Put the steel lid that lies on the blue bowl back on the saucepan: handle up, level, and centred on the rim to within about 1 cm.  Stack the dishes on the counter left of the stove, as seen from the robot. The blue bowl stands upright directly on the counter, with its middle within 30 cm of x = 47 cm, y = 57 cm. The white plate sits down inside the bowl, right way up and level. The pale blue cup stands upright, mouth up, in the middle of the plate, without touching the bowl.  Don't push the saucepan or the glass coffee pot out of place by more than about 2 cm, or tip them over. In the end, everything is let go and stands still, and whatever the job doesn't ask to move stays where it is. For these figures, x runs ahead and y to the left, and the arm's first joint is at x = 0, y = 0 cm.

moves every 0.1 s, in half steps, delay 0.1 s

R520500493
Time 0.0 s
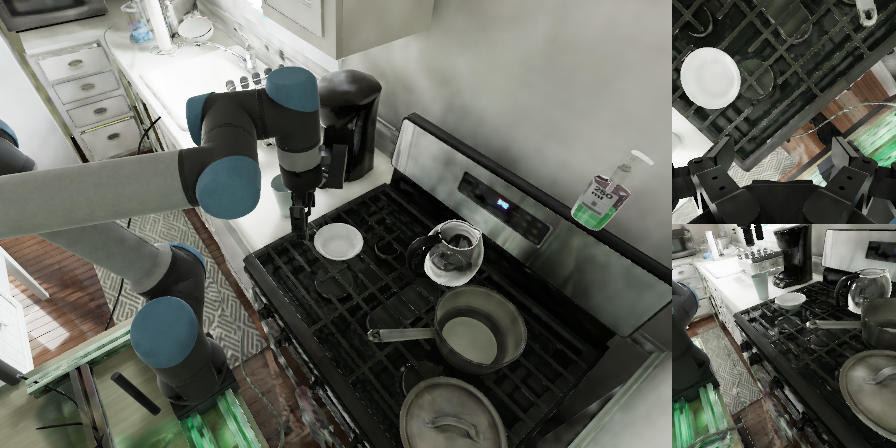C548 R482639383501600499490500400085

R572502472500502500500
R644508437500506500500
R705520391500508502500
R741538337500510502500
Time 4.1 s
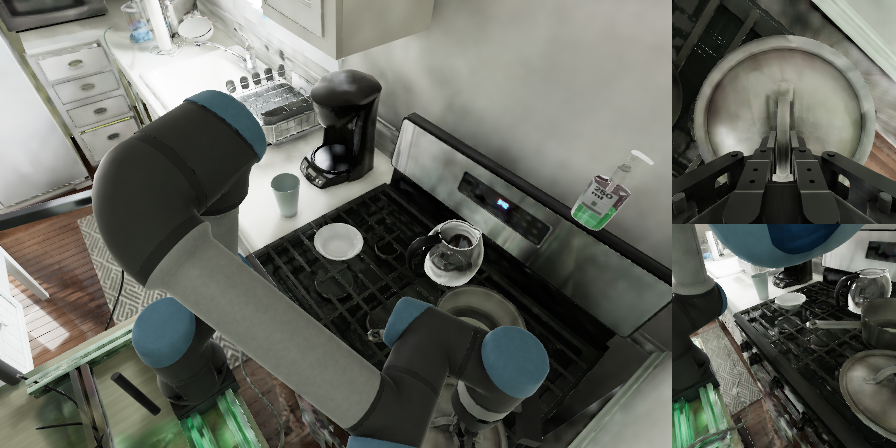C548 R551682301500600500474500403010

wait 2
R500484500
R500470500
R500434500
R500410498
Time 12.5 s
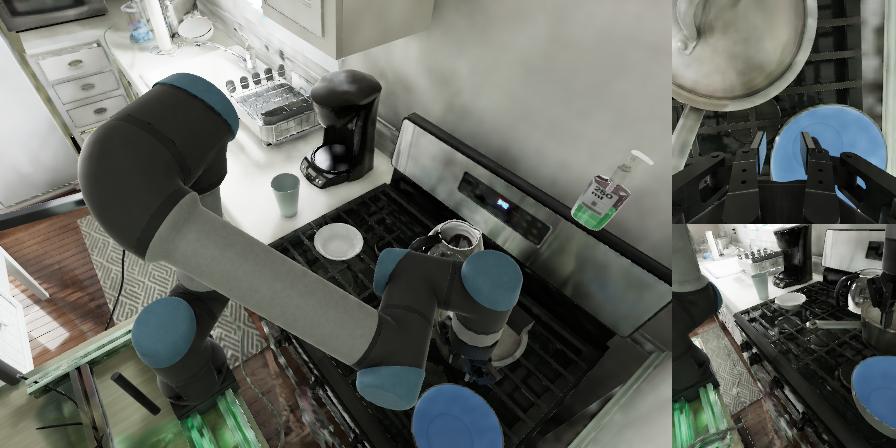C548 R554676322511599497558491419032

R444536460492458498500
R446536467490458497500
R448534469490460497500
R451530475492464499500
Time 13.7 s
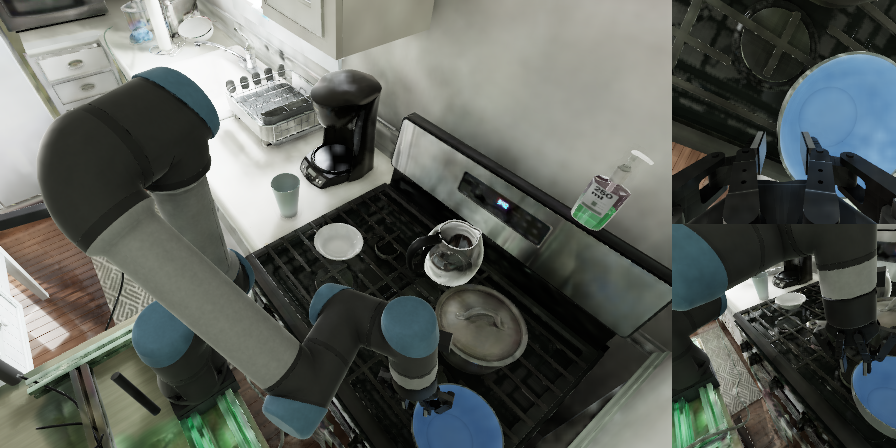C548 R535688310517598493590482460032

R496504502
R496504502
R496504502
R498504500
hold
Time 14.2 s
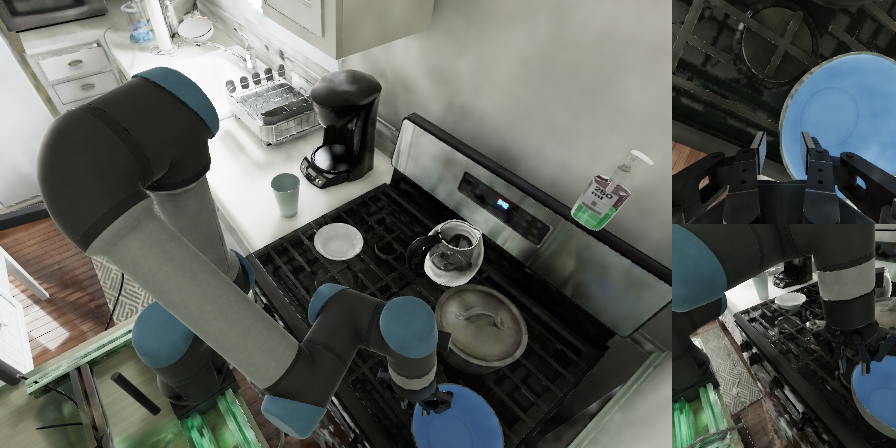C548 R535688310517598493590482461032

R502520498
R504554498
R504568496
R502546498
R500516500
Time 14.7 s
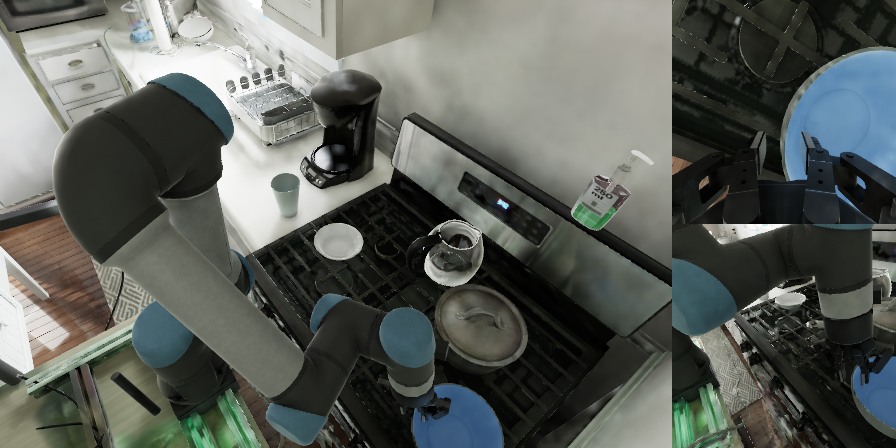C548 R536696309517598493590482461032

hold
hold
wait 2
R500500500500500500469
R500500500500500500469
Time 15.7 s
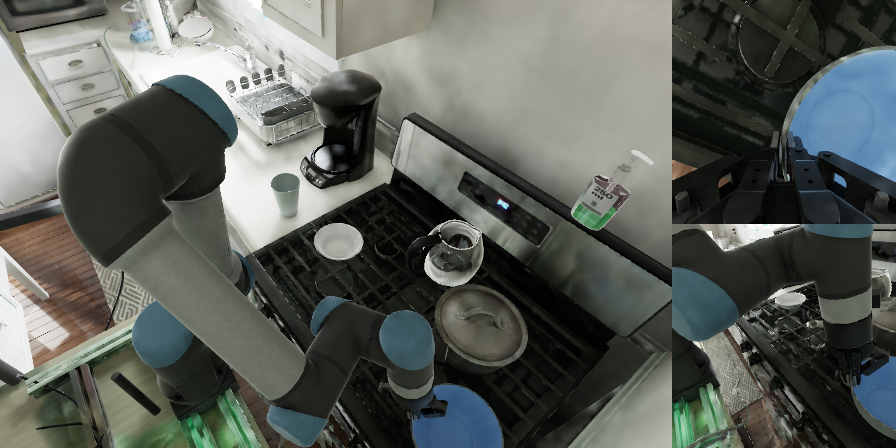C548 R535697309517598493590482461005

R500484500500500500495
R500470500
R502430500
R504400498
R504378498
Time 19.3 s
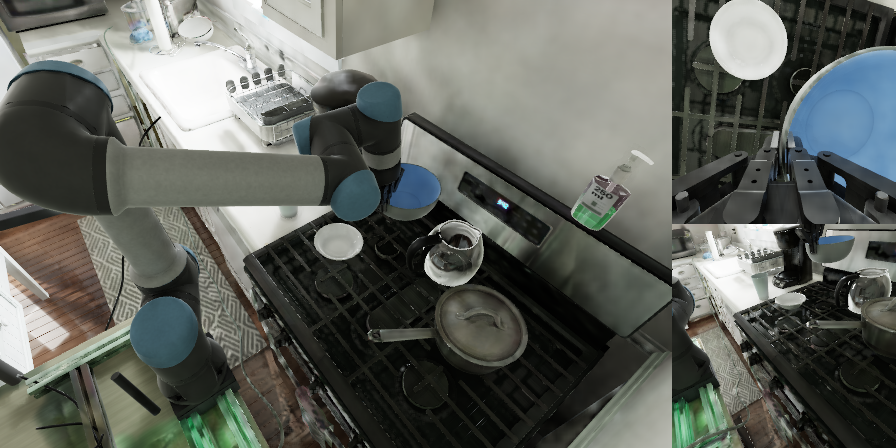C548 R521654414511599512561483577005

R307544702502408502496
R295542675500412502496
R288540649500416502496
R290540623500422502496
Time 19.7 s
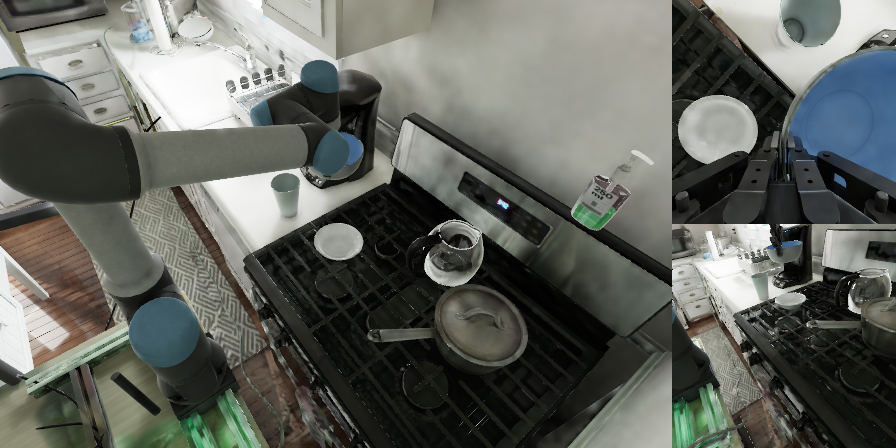C548 R482661454501599517503483599005

R297538597500428502496
R313534572500436502496
R334530552500446500496
R364526533500456502496
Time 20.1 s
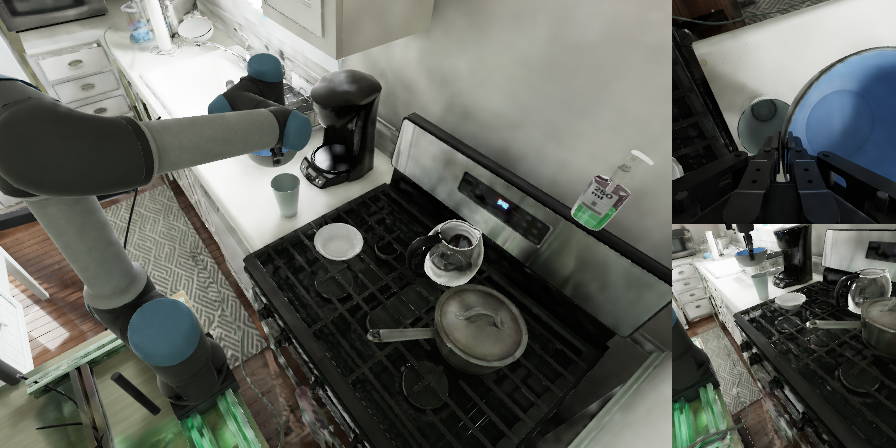C548 R451665468494598517466482592005

R398522522500468502496
R437518510500480502496
R472512504500492500496
R490510499
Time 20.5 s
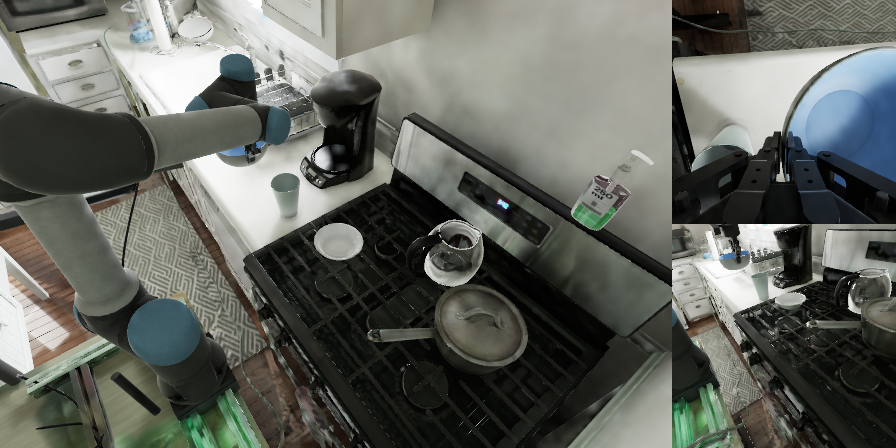C548 R434667472491598516449481584005

R496508498
R496508498
R496508498
R498506498
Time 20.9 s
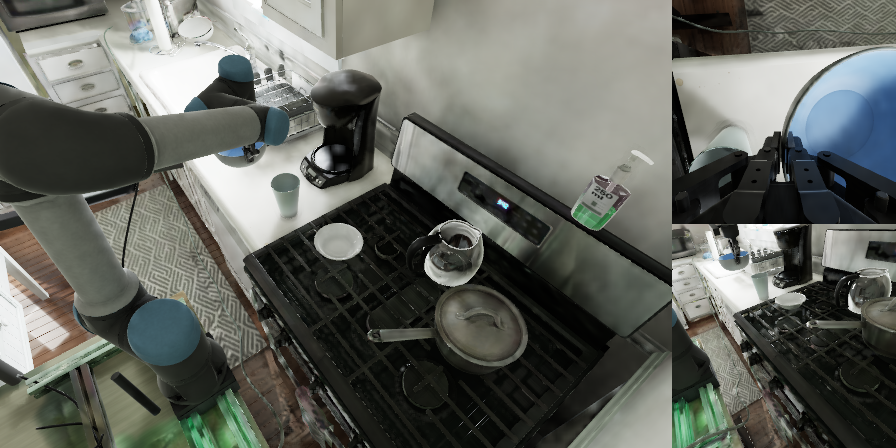C548 R434668472491598516449482584005

R498504500
hold
R499520512
R497568540
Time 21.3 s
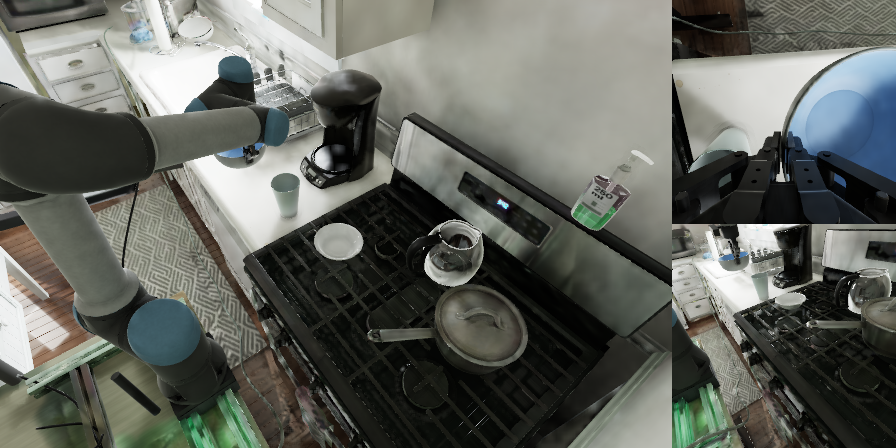C548 R433669472491598516449482584005

R492632570
R483676581
R478676569
R479628543
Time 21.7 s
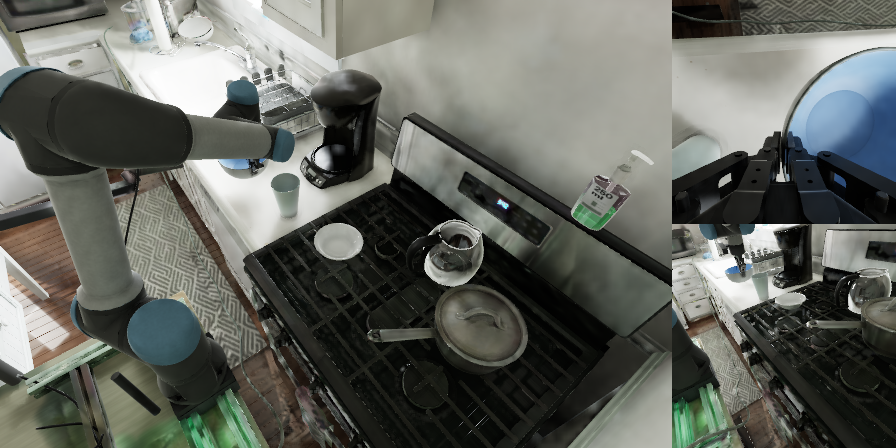C548 R432692484491598516449482584005

R489562517
R496516504
hold
hold
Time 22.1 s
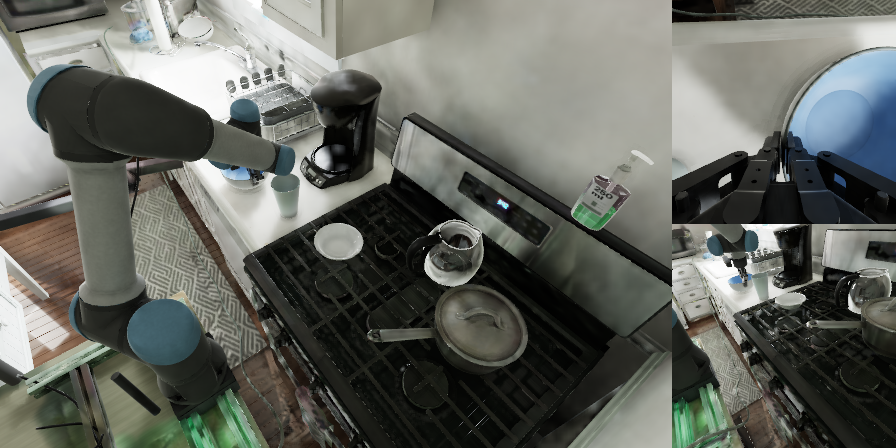C548 R430704488491598516449482584005

hold
R502502498
R500504498
R500506500
R500506500
R502506500
R502506500
R502506500
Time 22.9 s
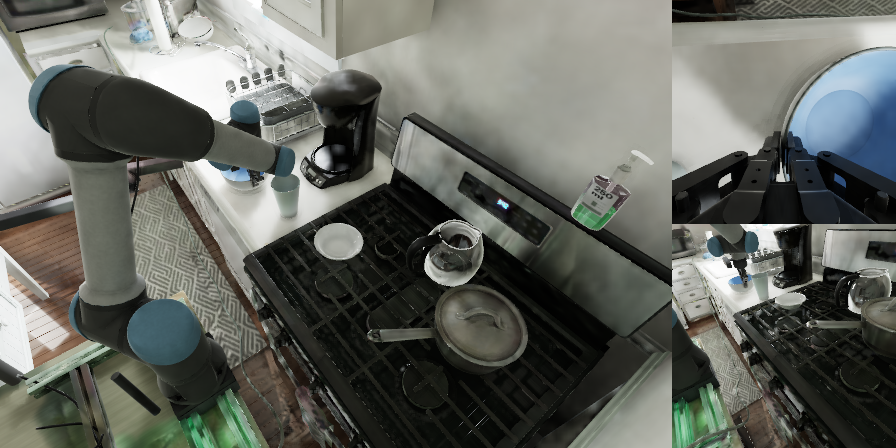C548 R430705488491598516449482584005

R500506500
R500506500
R502506500
R502506500
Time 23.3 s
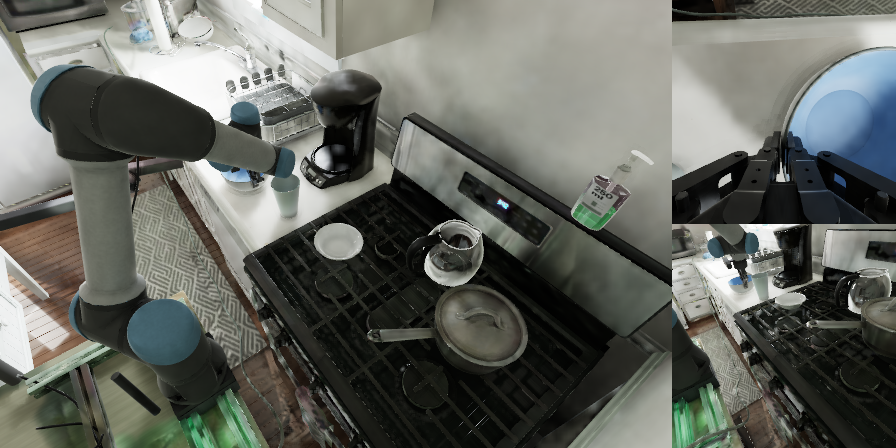C548 R429706488491598516449482584005

R502506500
R500500500
hold
R500498500
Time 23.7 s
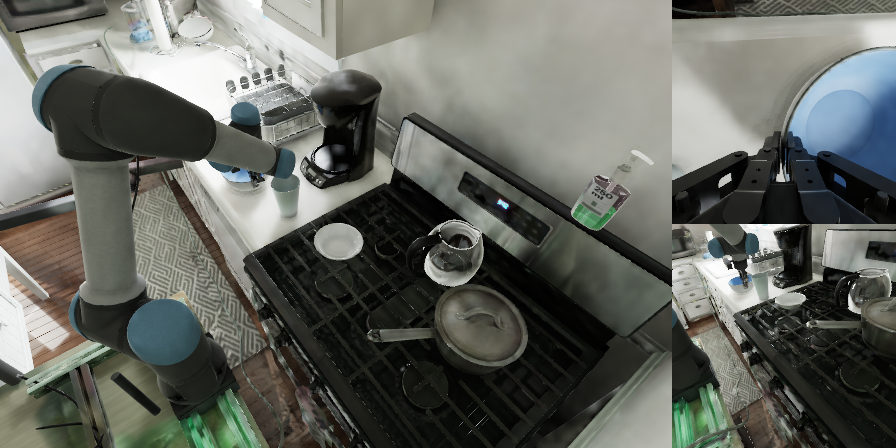C548 R430706488491598516449482584004

hold
R500498500500500500518
R500498500500500500518
R502498500500500500518
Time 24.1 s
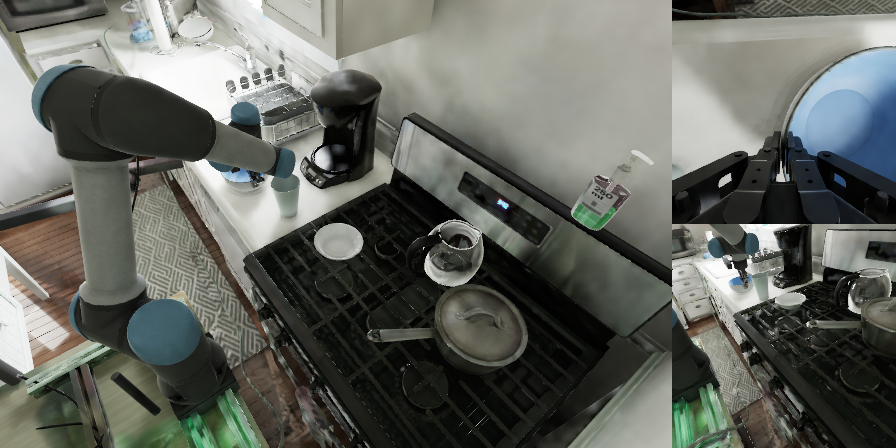C548 R429706488491598516449482584010

R502498502500500500507
R504466496
R506436492
R506404492
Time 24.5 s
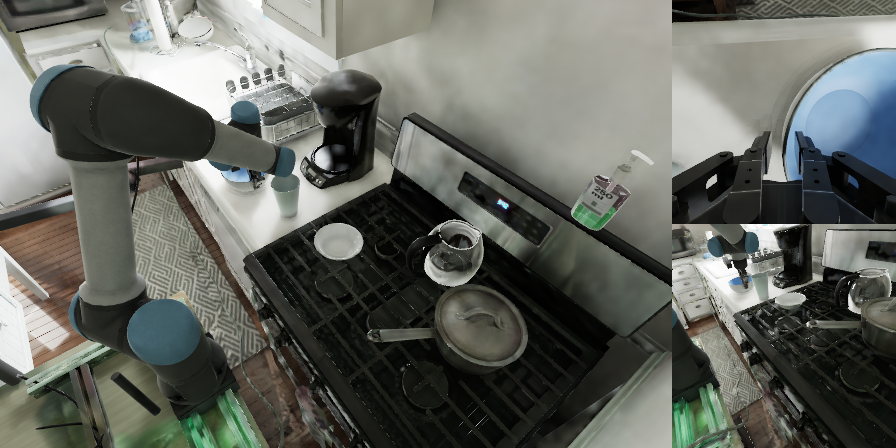C548 R430702487491598515449482584022

R504394498
R502386502
R502384502
R502384502
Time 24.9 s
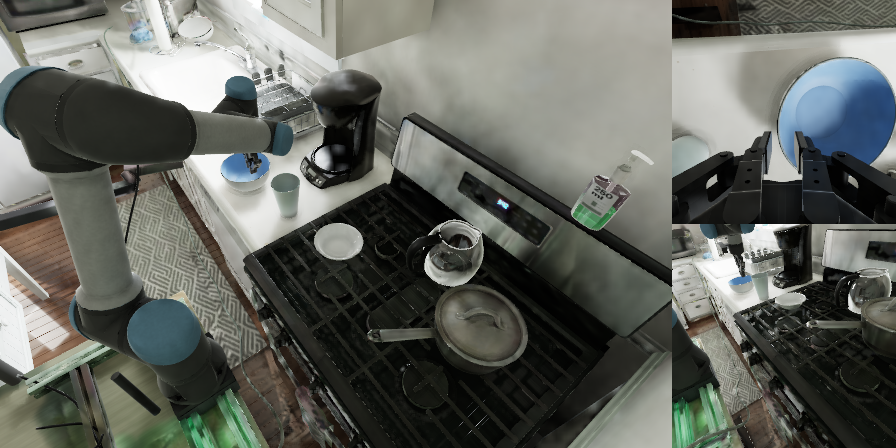C548 R430685487490598515449482584022

R502384502
R502426502
R502466502
R502496502
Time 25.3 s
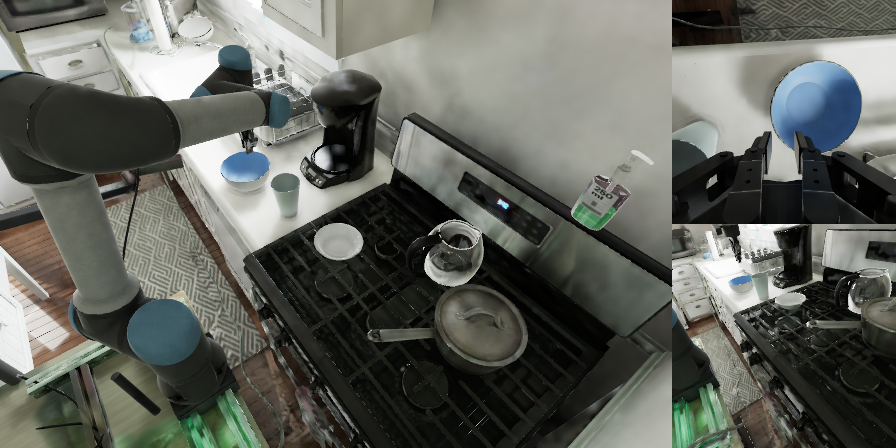C548 R430669487491598515449482584022

R502496500
R502496500
hold
hold
hold
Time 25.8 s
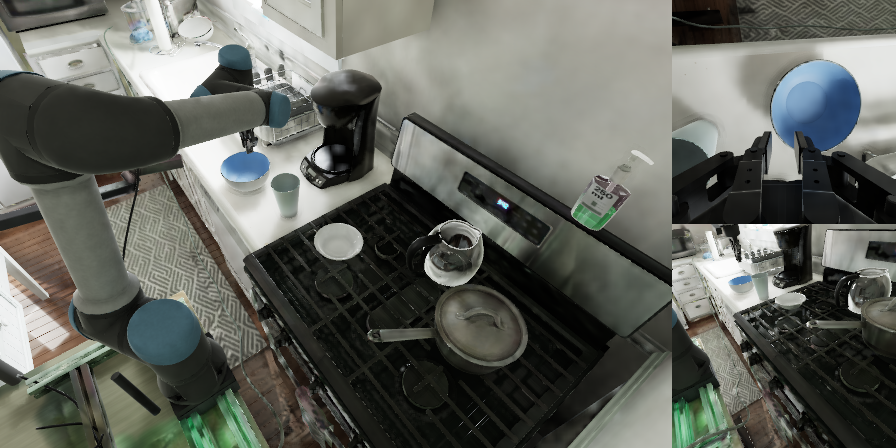C548 R430668487491598515449482584022

R508502497502502502500
R533508486504506504500
R568516468506514506500
R602526446507520508500
R625534426511526511500
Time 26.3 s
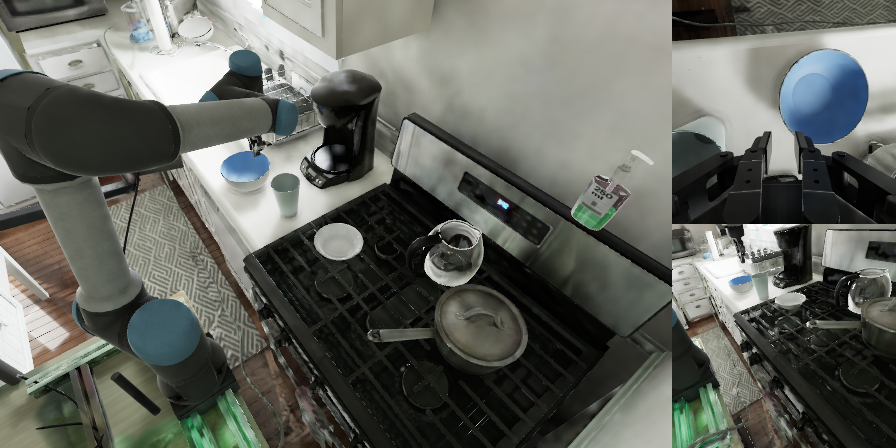C548 R438670483489598519454478586022

R640540405515530511500
R646542385519536511500
R643544367521540509500
R631546354523542509500
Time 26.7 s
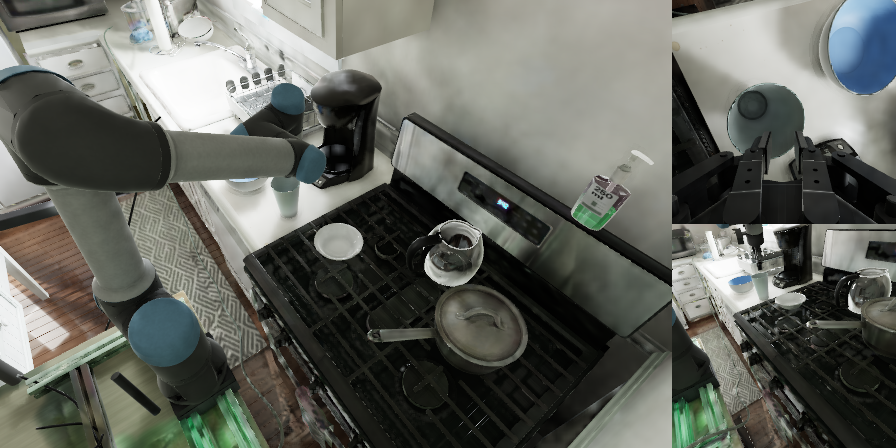C548 R464677466487594531474467591022

R616546347526542506500
R596542346526542504500
R576538348526542500500
R557534357526542498500
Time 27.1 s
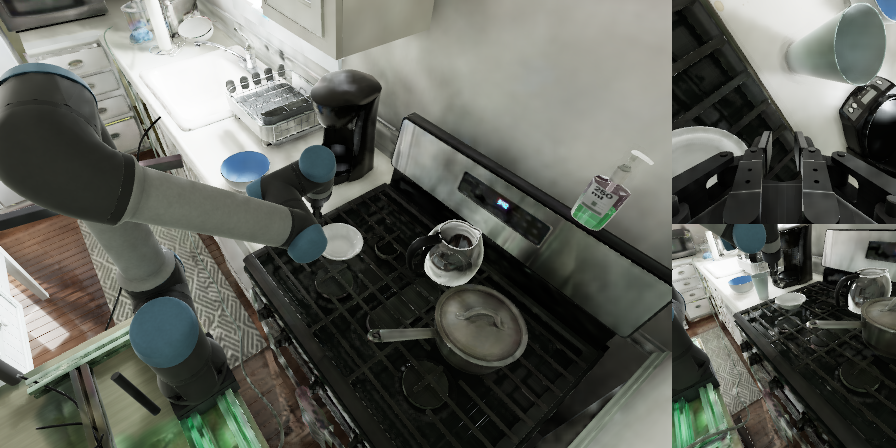C548 R485685438495587549500451587022

R540530372524538494500
R527526389520536493500
R516522409516530493500
R507516428514526493500
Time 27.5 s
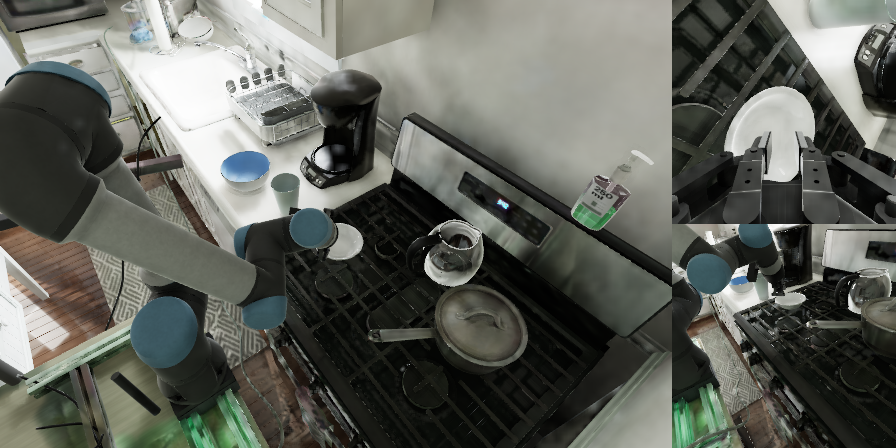C548 R493690415511579560518439577022

R501512450510518493500
R500508470506512496500
R499506488
R496504498
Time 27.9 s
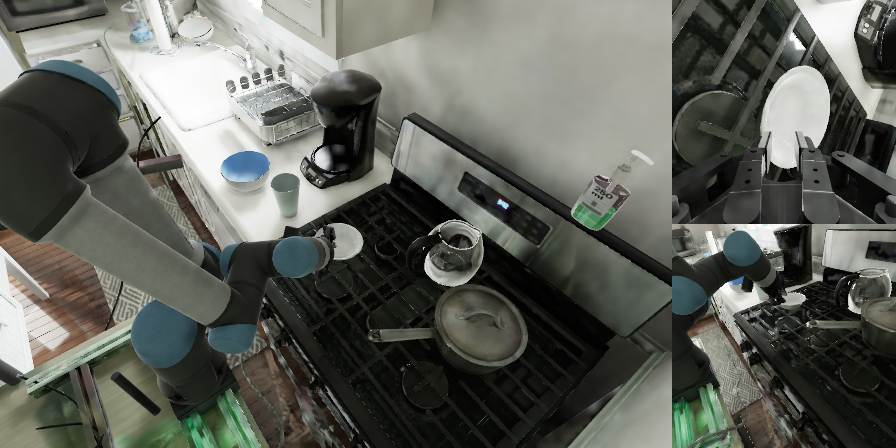C548 R494691406521575563523433571022

R494504502
R496504500
R496502500
R496502502
R496502502
hold
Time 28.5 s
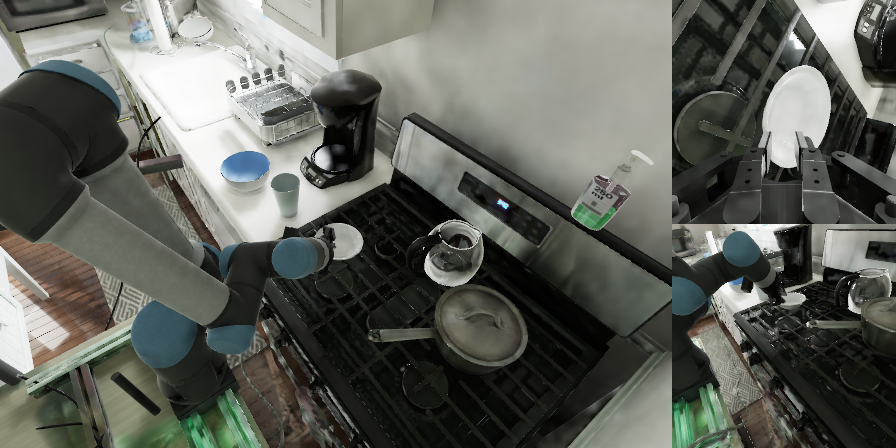C548 R494691406521574563524433570022

hold
hold
R500510500
R498518500
R498524500
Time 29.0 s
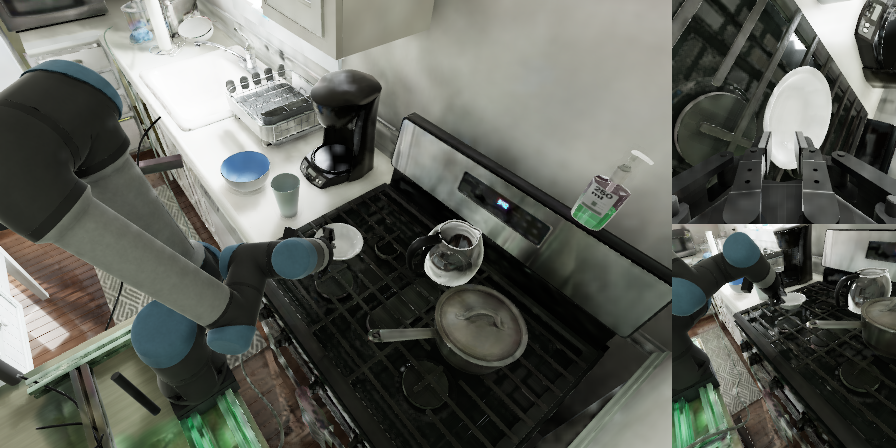C548 R493693406521574563524433571022

R498522500
R498520500
R498518500
R498518500
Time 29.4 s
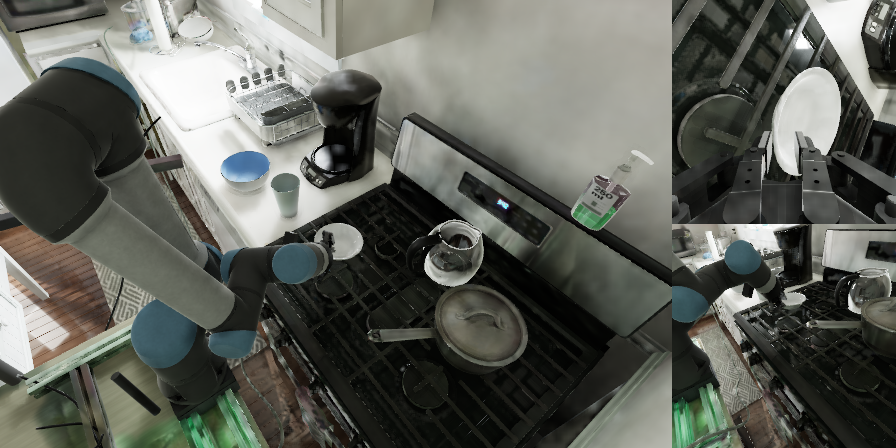C548 R493696406521574563524433571022

R500516500
R500514500
R500510502
R500510504
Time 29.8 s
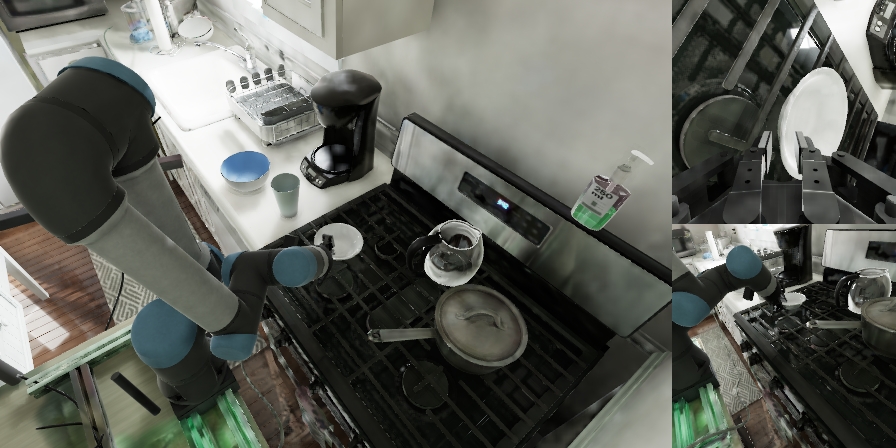C548 R493699406521574563524433571022

R502508506
R502508506
R502506506
R502504504
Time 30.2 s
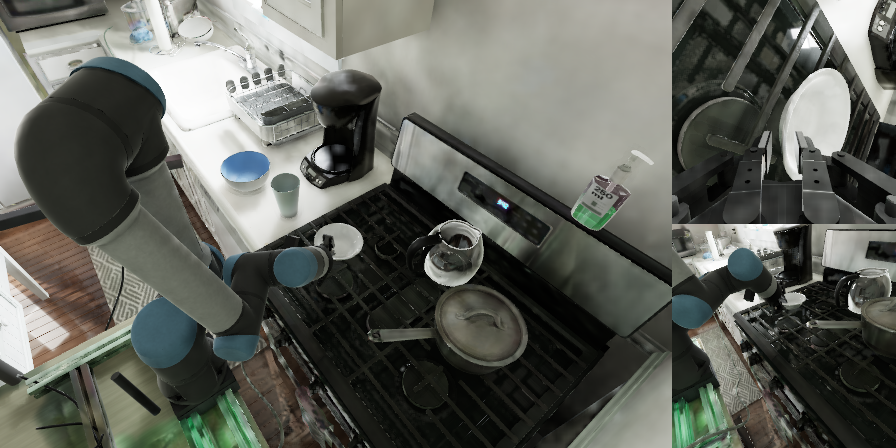C548 R493700407521574563524433570022

R502504504
R504504504
R504504504
R504504504
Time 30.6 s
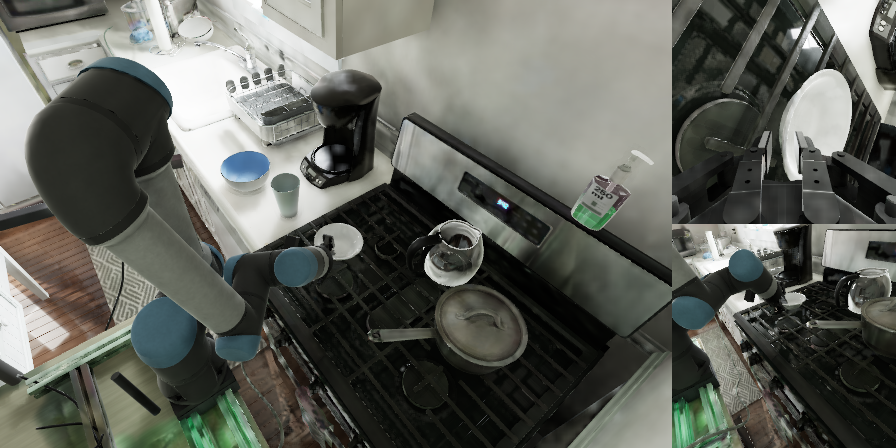C548 R493701408521575563524433570022

R504504502
R504504504
R504502502
R504502504
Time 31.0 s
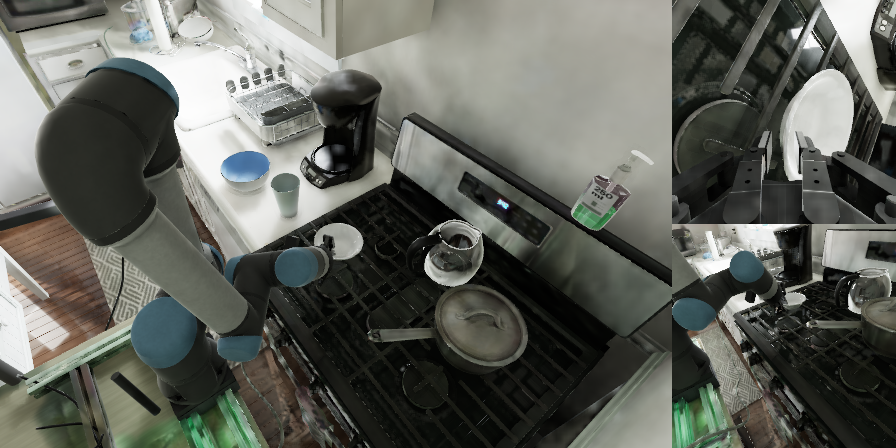C548 R493702408521575563524433570022

R506502502
R506504504
R506502502
R504500502
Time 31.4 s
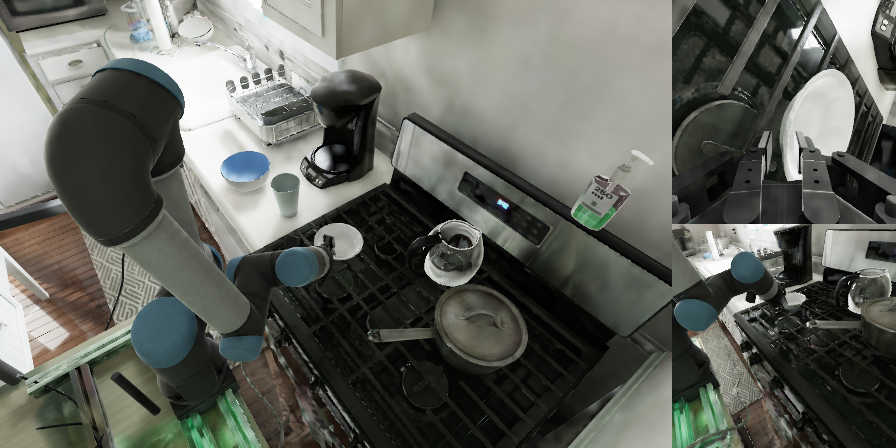C548 R493703409521575563524433570022

R504498500
R504498500
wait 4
R500500500500500500478
R500500500500500500478
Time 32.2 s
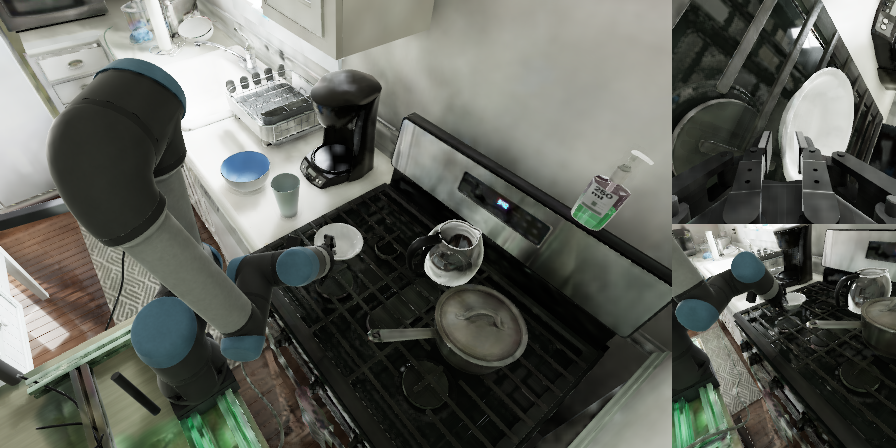C548 R494702409521575563524433571021

R500500500500500500479
R500500500500500500493
R500500500500500500494
R500500500500500500494
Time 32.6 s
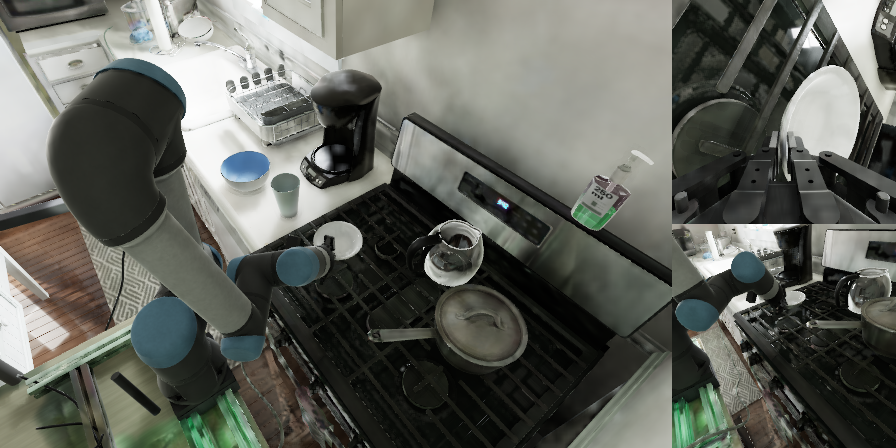C548 R494702409521575563524433571006

R500484500
R500470500
R500428500
R500400500
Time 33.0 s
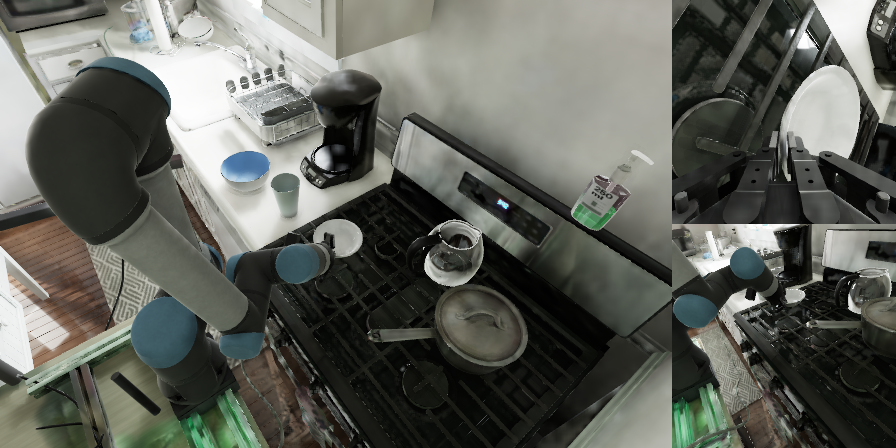C548 R494698409521575563525434571006

R502374500
R502376500
R502420500
R500466500
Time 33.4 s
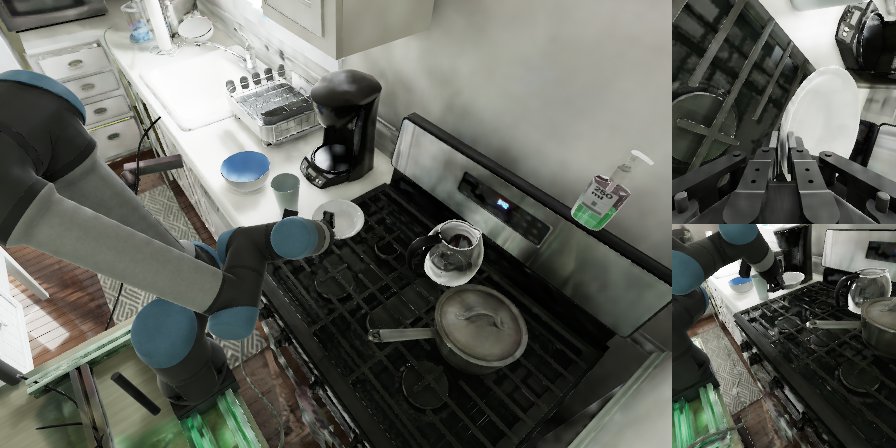C548 R494678409521575563524433571006

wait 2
R498500506500498500494
R494494526498490500494
R486488555498482500494
R476482589496472502494
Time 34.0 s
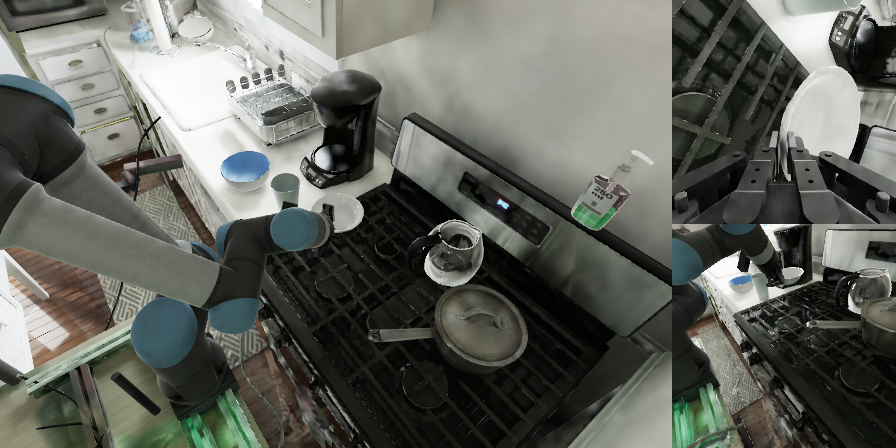C548 R493675412519575563521434572006

R463482618496466502494
R447482643494458502494
R426486662494454502494
R405490676494450500494
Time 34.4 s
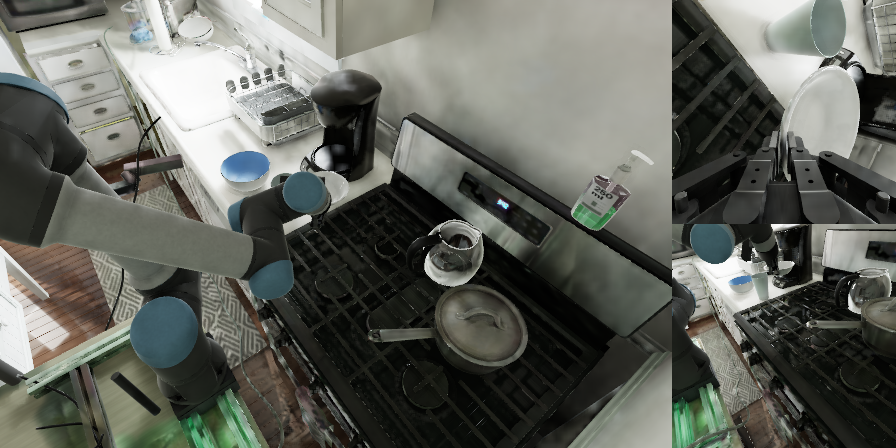C548 R484672438501577563502437577006

R380496685494450500494
R356502683494450500494
R337508674494452500494
R328514655496456498494
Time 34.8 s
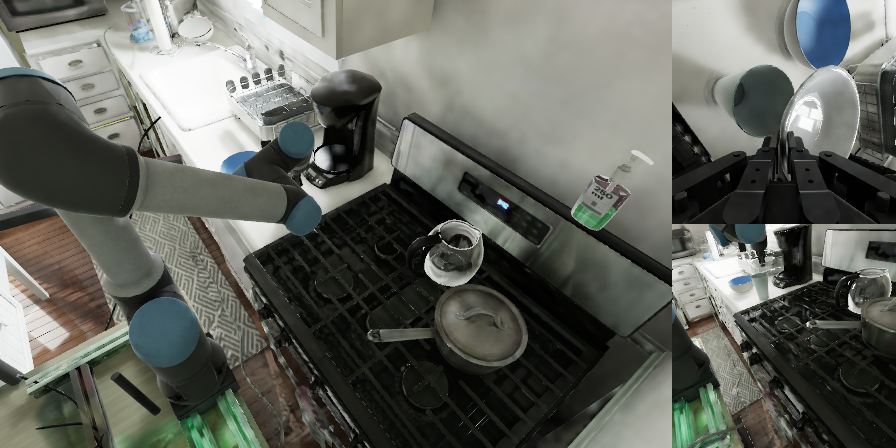C548 R463671467484579559480439577006

R331518632498460498494
R347518605498468498494
R377516574498474498494
R421512545498486498494
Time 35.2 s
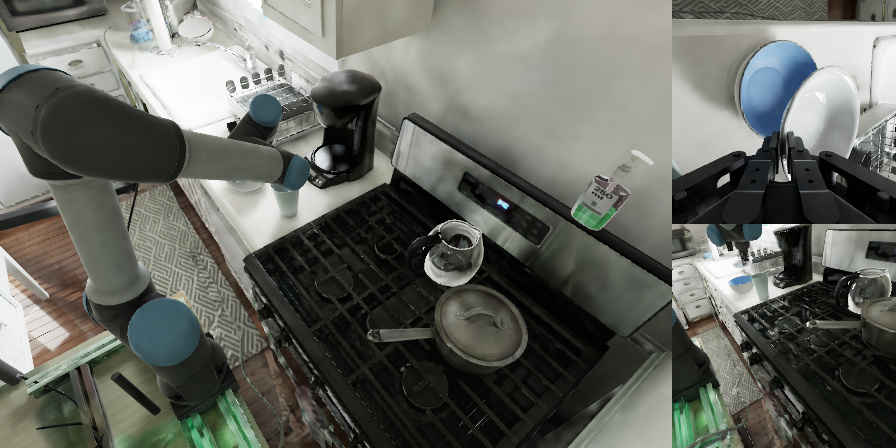C548 R433674491472581552461441571006

R467506518500494500494
R494502506
hold
hold
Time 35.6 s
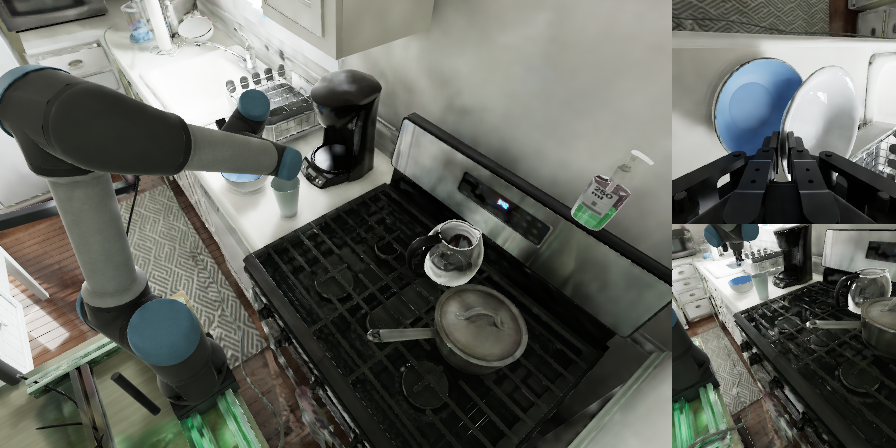C548 R426675495470581550458441569006

hold
R502552502490500495494
R502644500473500484494
R500680494467500480494
R500618494479500487494
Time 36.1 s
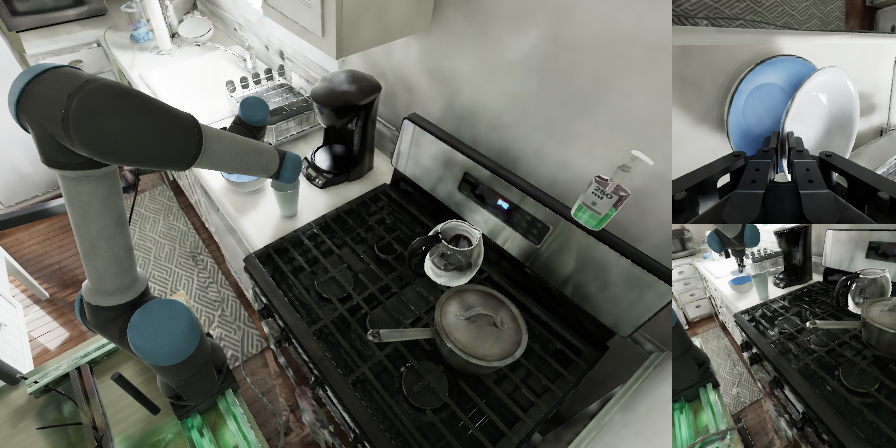C548 R426690495474587542455451574006

R500534498494500498494
hold
hold
hold
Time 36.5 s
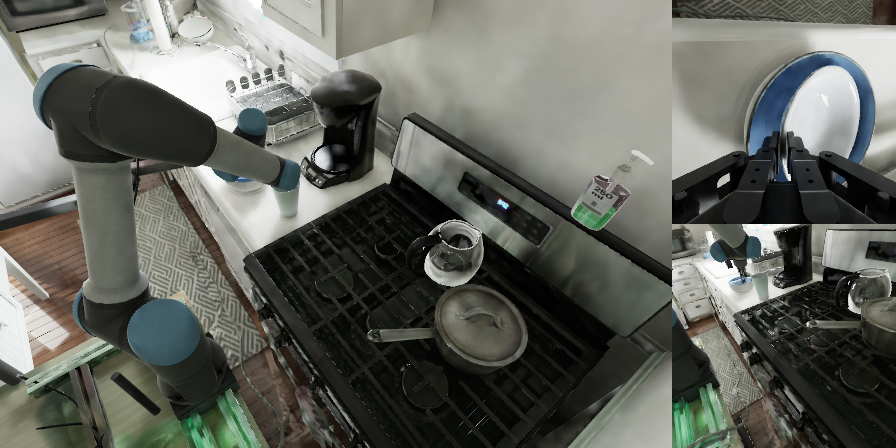C548 R426699494477590537454456577006

R500502500
R500504500
R500506500
R500508500
R500508500
R500508498
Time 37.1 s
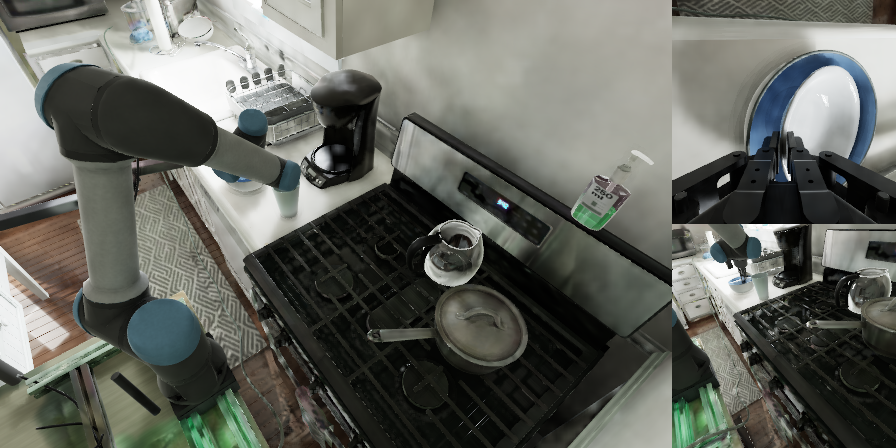C548 R426700494477590537454456577006

R500508498
R498508498
R498510498
R498510498
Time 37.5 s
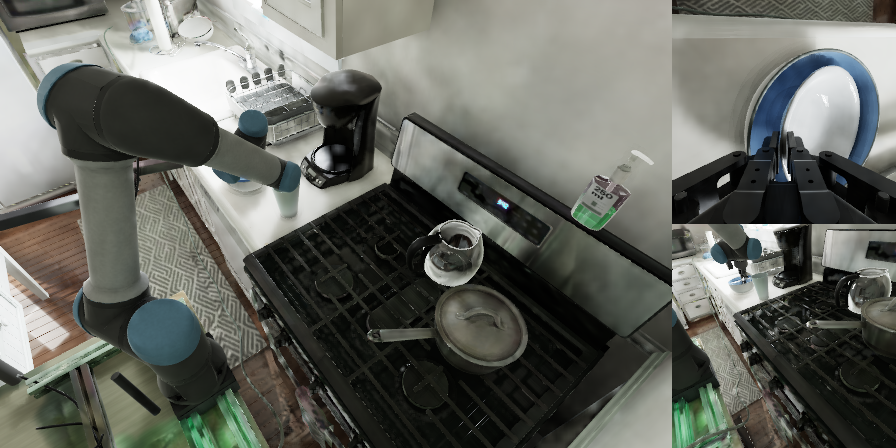C548 R426701494477590537454456577006

R498508496
R498506496
R498504496
R498504496
